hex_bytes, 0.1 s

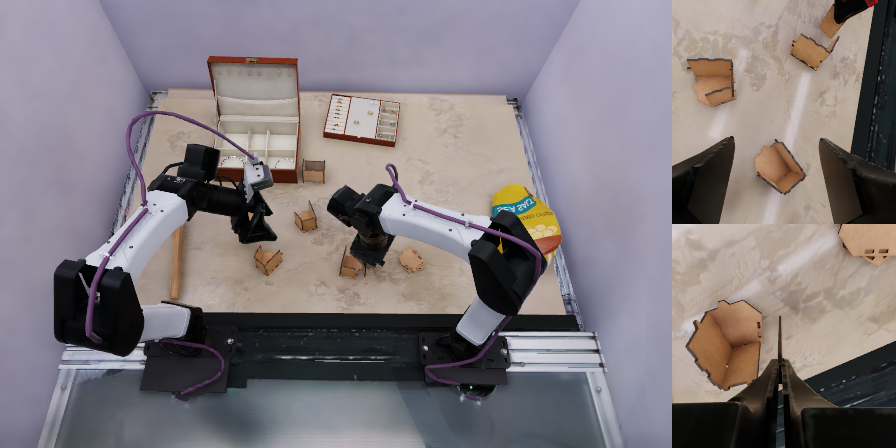R 92 889 370, 16 97 17, 86 -5 -50, 2. L -129 809 430, 85 52 10, 25 -22 -94, 69. Camera 960, 2 88 47, 100 -2 0

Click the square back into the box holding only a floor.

7EA7EB8077FF8017F7FFF80080080080080080034D
